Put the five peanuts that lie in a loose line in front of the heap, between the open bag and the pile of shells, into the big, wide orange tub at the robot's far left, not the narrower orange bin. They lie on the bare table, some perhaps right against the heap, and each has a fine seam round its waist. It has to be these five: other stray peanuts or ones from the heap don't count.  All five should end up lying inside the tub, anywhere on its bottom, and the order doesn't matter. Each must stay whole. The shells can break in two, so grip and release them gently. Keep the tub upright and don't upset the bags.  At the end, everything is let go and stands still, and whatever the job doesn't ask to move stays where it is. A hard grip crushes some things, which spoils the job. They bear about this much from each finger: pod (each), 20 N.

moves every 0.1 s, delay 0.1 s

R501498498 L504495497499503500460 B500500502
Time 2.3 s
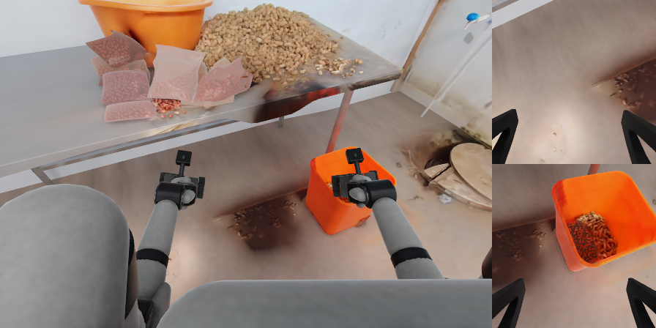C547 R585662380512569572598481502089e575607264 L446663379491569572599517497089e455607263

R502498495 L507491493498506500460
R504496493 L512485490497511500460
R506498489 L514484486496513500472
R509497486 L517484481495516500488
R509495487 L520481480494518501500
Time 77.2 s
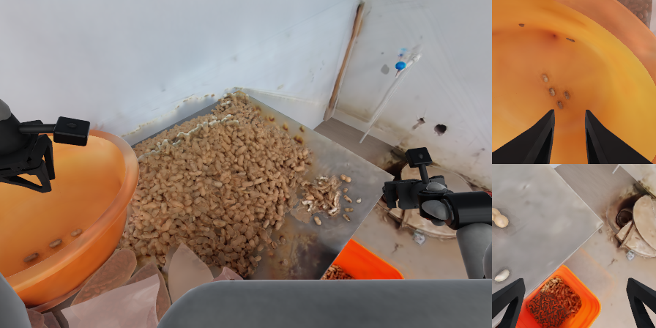C546 R606630354513569572598481501089e586600238 L413580320500600500525500403026e417499234

L571499510499523500500
L571502510499523500500
L571506509499524500500
L571508508499524500500
L571511509499524500500
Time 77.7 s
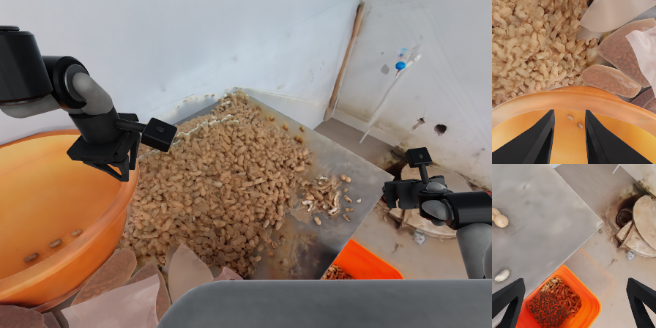C546 R606630354513569572598481501089e586600238 L448580325500600501486501401026e417501245

L571514509499524500500e500517551
L571518508499524499500e504521556
L571521506498524499500
L569525505498524500500
L568525507499523500500
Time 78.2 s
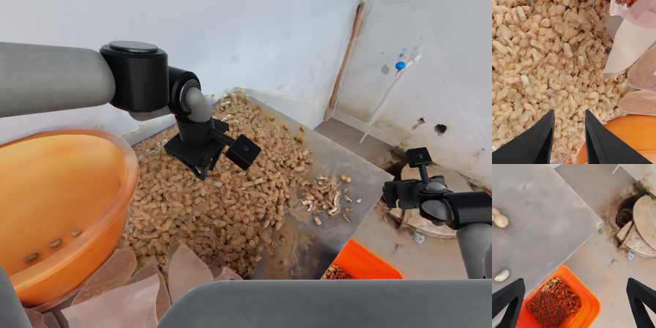C546 R606630354513569572598481501089e586600238 L482587331500600501448501415026e420509270

L568528505498522500500
L568530505498522500500
L566534504499521500500
L565536503499520500500
L563539502498519500500
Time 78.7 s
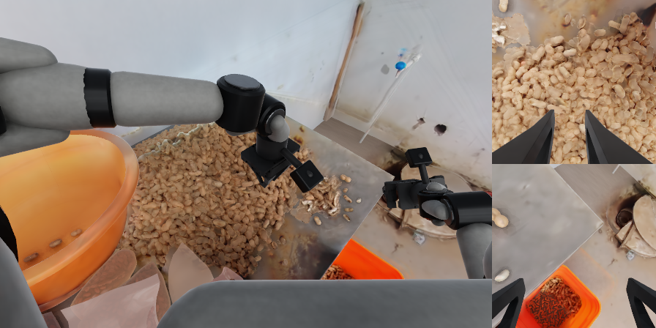C546 R606630354513569572598481501089e586600238 L514602336499600502421501438026e436524295

L562540503498519499500
L557544502498517500500
L553547501499515500500
L544546499499512499500
L538543498499510499500
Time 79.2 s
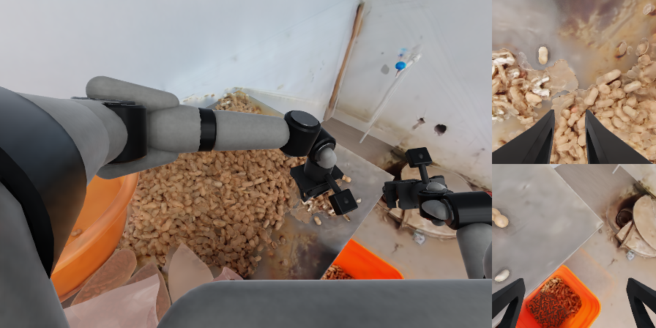C546 R606630354513569572598481501089e586600238 L540624340499600501408499462026e460541307

L525538498499507499500
L518533497499505499500
L510525497
L506518497
L503508497
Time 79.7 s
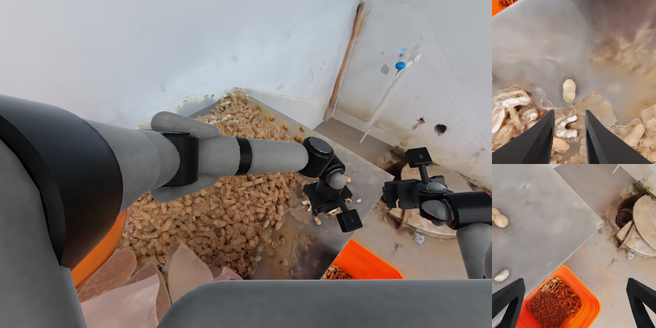C546 R606630354513569572598481501089e586600238 L549640341499600500405499469026e472552307

L502503498
L501500499
hold
hold
hold
hold
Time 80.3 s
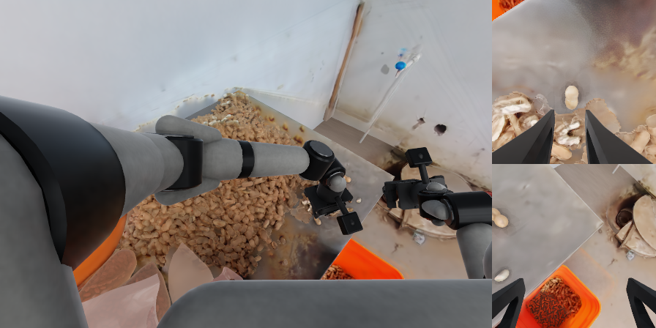C546 R606630354513569572598481501089e586600238 L550642341500600500405500470026e473553306

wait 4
L499502499
L499505499500501500500
L499504499
L500503499
L501504499
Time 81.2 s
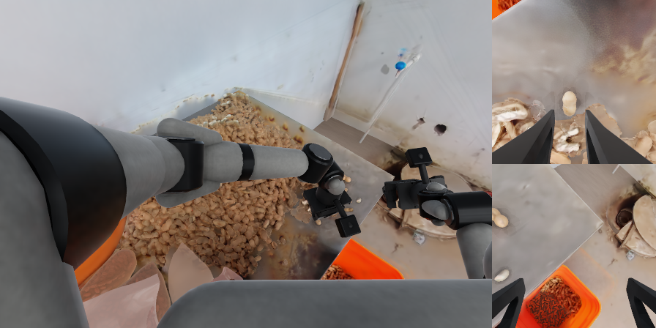C546 R606630354513569572598481501089e586600238 L550644340500600500404500471026e474554306

L500504499500501500500
L499505499
L500505500
L501504499
L501504499
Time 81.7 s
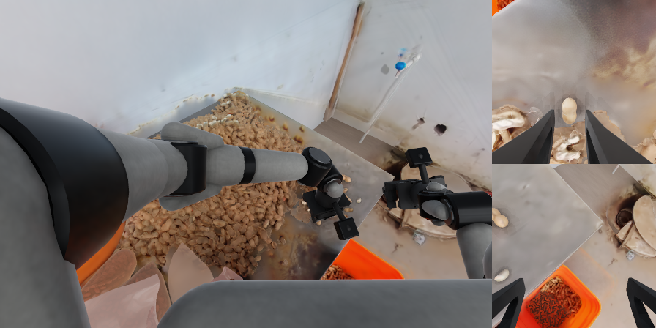C546 R606630354513569572598481501089e586600238 L549647340500600500404500472026e475556306

L501504500
L500503500
L500503500
L500503500
L500502499500500500495
